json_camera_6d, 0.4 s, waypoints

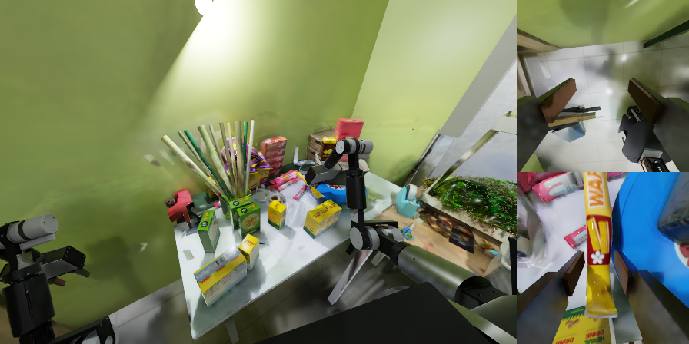R 278 77 845, -11 58 80, 95 -18 27, 35. L -660 382 590, -6 74 67, 91 -23 34, 62. Base. Head -14 34. Camera 643, 0 -82 -57
{"right": {"position": [0.278, 0.077, 0.845], "rotation": [-0.302, -0.790, 0.533, 0.947, -0.183, 0.266], "gripper": 0.035}, "left": {"position": [-0.660, 0.382, 0.590], "rotation": [-0.403, -0.630, 0.663, 0.913, -0.230, 0.336], "gripper": 0.062}, "base": [0.000, 0.000, 0.000], "head": [-0.248, 0.599]}

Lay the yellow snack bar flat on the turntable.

{"right": {"position": [0.297, 0.080, 0.840], "rotation": [-0.401, -0.768, 0.500, 0.904, -0.242, 0.353], "gripper": 0.032}, "left": {"position": [-0.659, 0.381, 0.590], "rotation": [-0.403, -0.637, 0.657, 0.913, -0.233, 0.334], "gripper": 0.061}, "base": [0.000, 0.000, 0.000], "head": [-0.248, 0.594]}
